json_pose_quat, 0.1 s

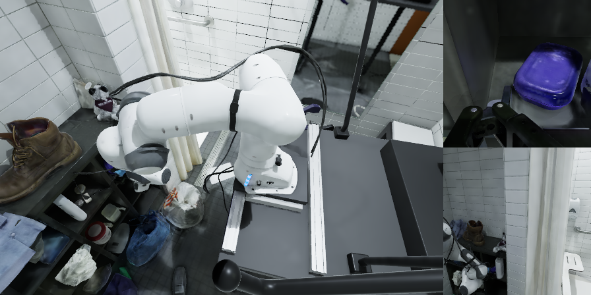R 660 -40 26, 91 -14 -39, -16 -99 -1, 78. Camera 14 428 997, 14 -59 -80, -97 -23 0
{"arm": {"position": [0.660, -0.040, 0.026], "rotation": [0.040, 0.830, -0.071, 0.552], "gripper": 0.078}}

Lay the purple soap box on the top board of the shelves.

{"arm": {"position": [0.672, -0.042, 0.017], "rotation": [0.042, 0.829, -0.061, 0.555]}}
